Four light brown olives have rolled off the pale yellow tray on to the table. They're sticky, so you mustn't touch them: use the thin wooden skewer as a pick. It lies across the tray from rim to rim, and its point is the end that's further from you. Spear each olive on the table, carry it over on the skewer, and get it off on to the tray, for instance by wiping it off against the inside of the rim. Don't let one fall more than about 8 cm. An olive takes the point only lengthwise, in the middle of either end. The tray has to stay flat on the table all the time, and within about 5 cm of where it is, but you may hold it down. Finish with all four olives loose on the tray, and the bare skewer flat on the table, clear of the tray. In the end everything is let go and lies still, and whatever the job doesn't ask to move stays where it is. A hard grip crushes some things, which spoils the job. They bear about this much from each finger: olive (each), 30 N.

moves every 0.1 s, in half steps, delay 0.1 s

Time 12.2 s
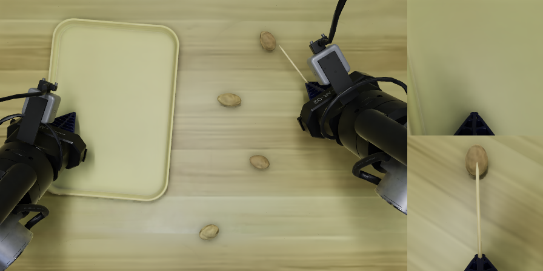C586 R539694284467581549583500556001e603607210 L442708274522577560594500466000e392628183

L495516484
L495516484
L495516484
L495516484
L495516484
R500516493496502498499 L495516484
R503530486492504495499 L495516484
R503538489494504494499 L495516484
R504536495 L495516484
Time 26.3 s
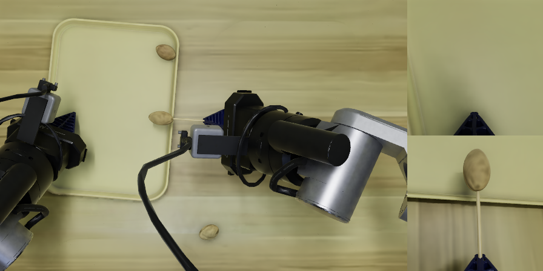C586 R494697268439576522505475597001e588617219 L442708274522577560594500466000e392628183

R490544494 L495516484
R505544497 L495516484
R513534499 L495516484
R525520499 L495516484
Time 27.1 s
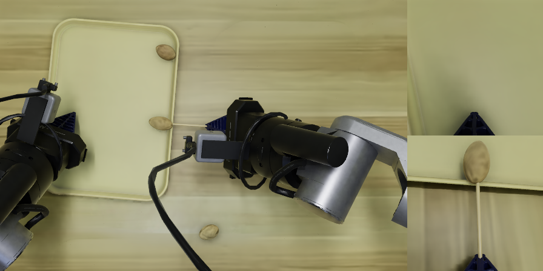C586 R500705267439576522505475597001e589619217 L442708274522577560594500466000e392628183

R536500497 L495516484
R528488500 L495516484
R521476499 L495516484
R504460500 L495516484
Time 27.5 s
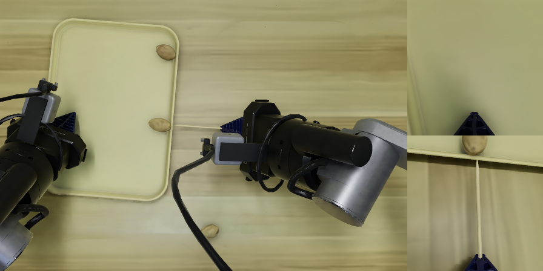C586 R504703266439576522505476597001e592617215 L442708274522577560594500466000e392628183

R497452502 L495516484
R491466505 L495516484
R500488504 L495516484
R504500502 L495516484
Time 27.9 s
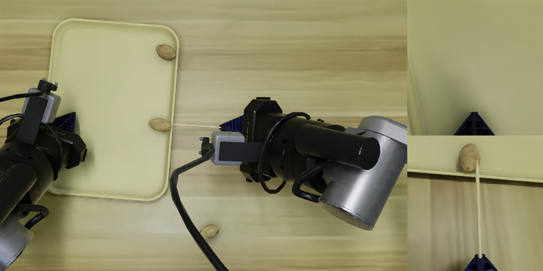C586 R504696266439576522505476597001e595614215 L442708274522577560594500466000e392628183

R504500502 L495516484
R504502502 L495516484
R504500502 L495516484
L495516484
L495516484
L495516484
L495516484
R527496486493504500499 L495516484
R553490471487510498499 L495516484
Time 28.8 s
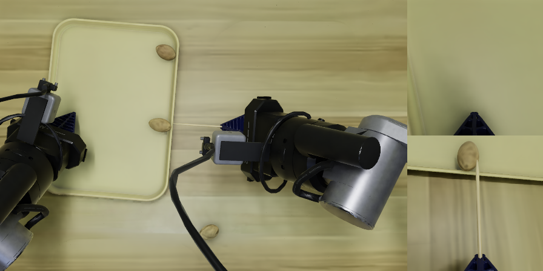C586 R506696266440577521506477597001e596613214 L442708274522577560594500466000e392628183

R540494476492508498499 L495516484
R533496473493506500499 L495516484
R549496469490510499499 L495516484
R562500468490512499499 L495516484
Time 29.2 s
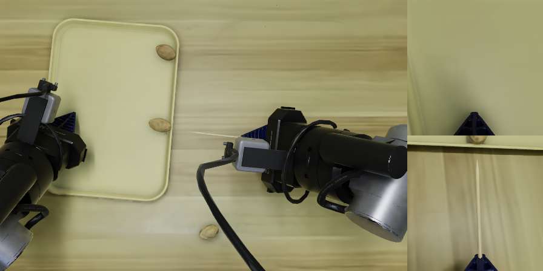C586 R516695261443580520512483598001e602609210 L442708274522577560594500466000e392628183

R556498465488510500499 L495516484
R559498463488510500499 L495516484
R558496468491510501499 L495516484
R555498467490510499499 L495516484
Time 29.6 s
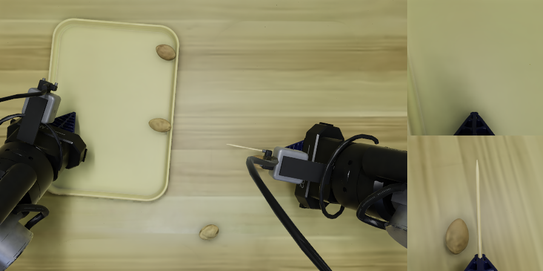C586 R529695254445581519519491598001e609602204 L442708274522577560594500466000e392628183

R550498470491508501499 L495516484
R542498473493508500499e519482470 L495516484
R536500479493508500499e514488473 L495516484
R518500487 L495516484
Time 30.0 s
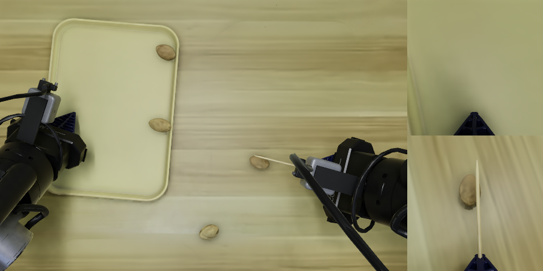C586 R538694248446583517525496597001e614597199 L442708274522577560594500466000e392628183

R515500491498504501499 L495516484
R515498491498504501499 L495516484
R516500488496504500499 L495516484
R514500492 L495516484
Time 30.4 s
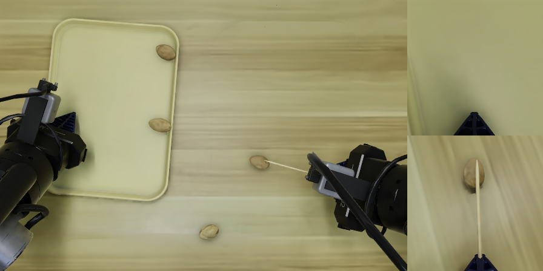C586 R541694247447583517527498596001e615596196 L442708274522577560594500466000e392628183

R512500493 L495516484
R512500493498502501499 L495516484
R512498493496504500499 L495516484
R510498494 L495516484
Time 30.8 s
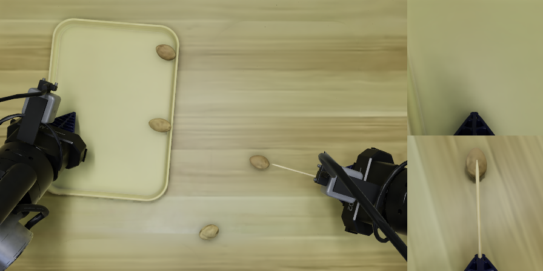C586 R544694245447583516528500596001e616594195 L442708274522577560594500466000e392628183

R507500496 L495516484
L495516484
L495516484
L495516484
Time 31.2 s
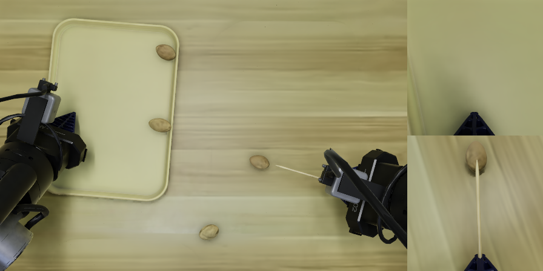C586 R545694245447583516529500596001e616594195 L442708274522577560594500466000e392628183

L495516484
L495516484
L495516484
L495516484
R504516500500498496499 L495516484
R512530500498496492499 L495516484
R510536497496496493499 L495516484
R505534501 L495516484
R497530502 L495516484
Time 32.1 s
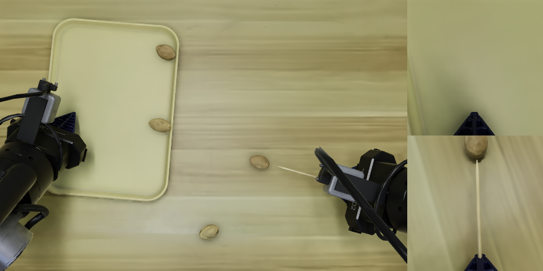C586 R547700245450585514527501596001e615597196 L442708274522577560594500466000e392628183

R492526502 L495516484
R488514503 L495516484
R486506504 L495516484
R482500506 L495516484
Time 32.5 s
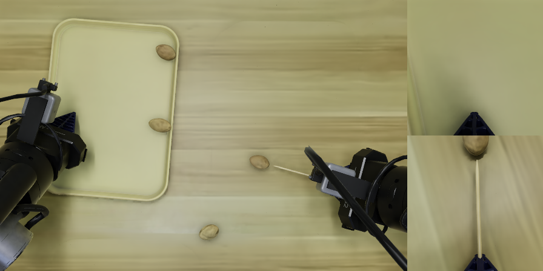C586 R545703245450586514527501596001e613600197 L442708274522577560594500466000e392628183

R478500506 L495516484
R478500506 L495516484
R477500504 L495516484
R479502503 L495516484
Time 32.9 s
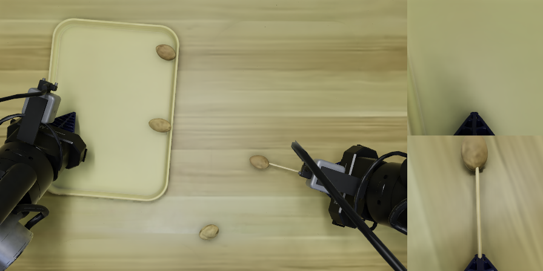C586 R541703247450586514527501596001e612602199 L442708274522577560594500466000e392628183

R477502504 L495516484
R480504505 L495516484
R482504506 L495516484
R486506504 L495516484
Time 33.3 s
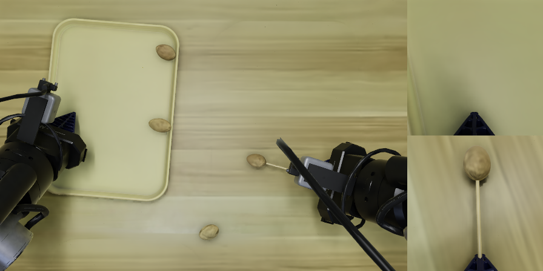C586 R537704248450585514527500596001e610605201 L442708274522577560594500466000e392628183

R485508502 L495516484
R488498500 L495516484
R495488499 L495516484
R497474499 L495516484
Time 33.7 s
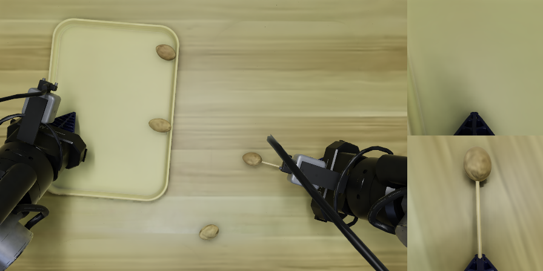C586 R535704248450586513527501596001e610605201 L442708274522577560594500466000e392628183

R501466502502500503499 L495516484
R499460503504500507499e514482485 L495516484
R501460502504500507499 L495516484
R499478498 L495516484
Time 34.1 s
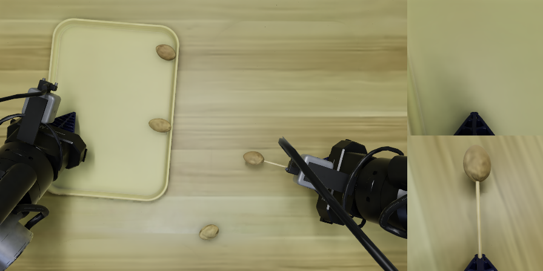C586 R536697248448584515527500596001e612602200 L442708274522577560594500466000e392628183

R497494499 L495516484
L495516484
L495516484
L495516484
L495516484
L495516484
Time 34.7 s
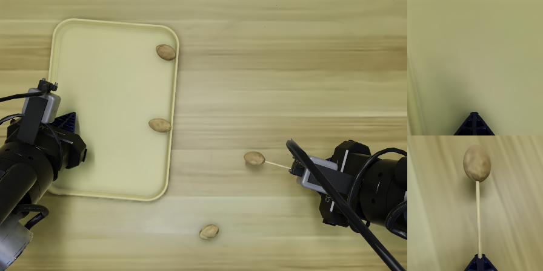C586 R536695248447583515527500596001e612602199 L442708274522577560594500466000e392628183

L495516484
L495516484
R471500506500496500499 L495516484
R441502510499492503499 L495516484
R446498511501492502499 L495516484
R452502513500492500499 L495516484
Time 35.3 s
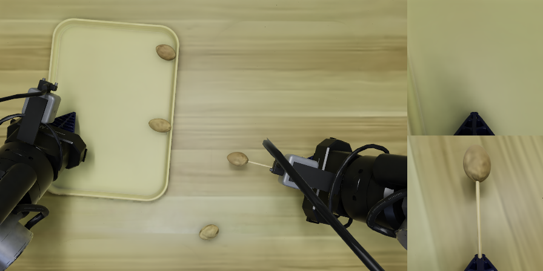C586 R527696249445583513523500597001e608606203 L442708274522577560594500466000e392628183

R440502512501490502499 L495516484
R428500515502490503499 L495516484
R432502515500490500499 L495516484
R429502514500490500499 L495516484
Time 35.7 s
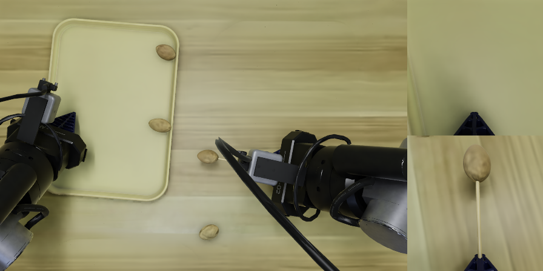C586 R513696251443582509516501599001e601612209 L442708274522577560594500466000e392628183

R430500516501490502499e450534530 L495516484
R461500509e471522515 L495516484
R462504514503496501499 L495516484
R446510516502492499499 L495516484
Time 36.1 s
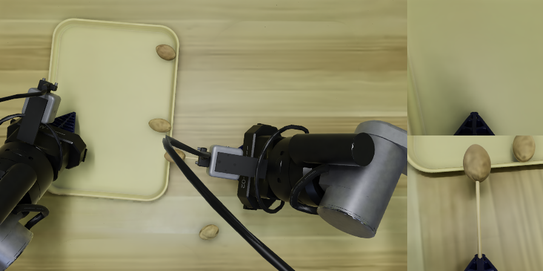C586 R503697253442581507512500599001e593617214 L442708274522577560594500466000e392628183

R437508512501490502499 L495516484
R467522511 L495516484
R485538506 L495516484
R498540504499498498499 L495516484
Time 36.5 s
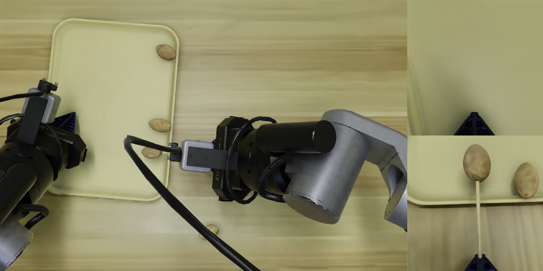C586 R494701255441581505507500600001e586620218 L442708274522577560594500466000e392628183

R507536500 L495516484
R521520499 L495516484
R527506495 L495516484
R532500499 L495516484
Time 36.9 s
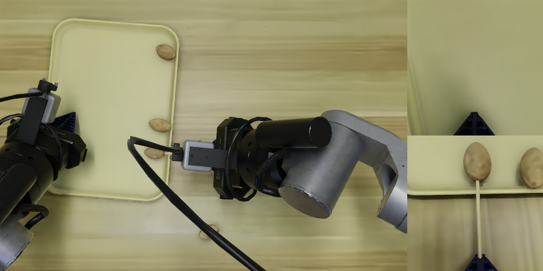C586 R496705255442581504506500600001e585622217 L442708274522577560594500466000e392628183

R532500499 L495516484
R532498499 L495516484
R532498499 L495516484
R523486500e520496486 L495516484
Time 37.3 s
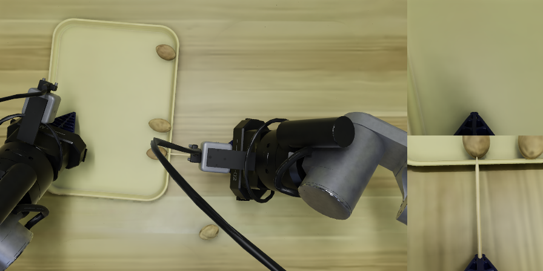C586 R503705254442581504506500600001e590620215 L442708274522577560594500466000e392628183

R516474500e519492489 L495516484
R501458502 L495516484
R495452503 L495516484
R493466504 L495516484
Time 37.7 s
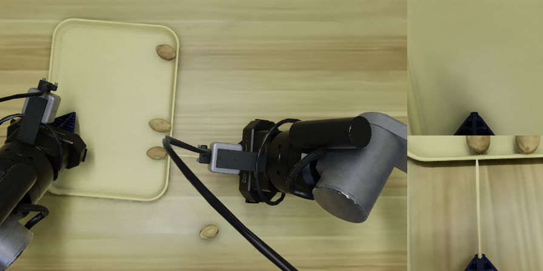C586 R503698253442581503507501600001e592618214 L442708274522577560594500466000e392628183

R500488504 L495516484
R504500502 L495516484
R504500502 L495516484
R504500502 L495516484
L495516484
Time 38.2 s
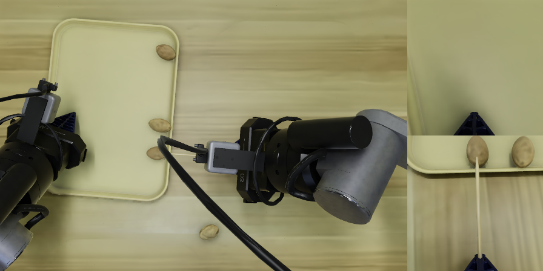C586 R503697254442581504506500600001e593617214 L442708274522577560594500466000e392628183

L495516484
L495516484
L495516484
R518494483499488498499 L495516484
R533488466500474496499 L495516484
R542490454500472496499 L495516484
R542494445500474496499 L495516484
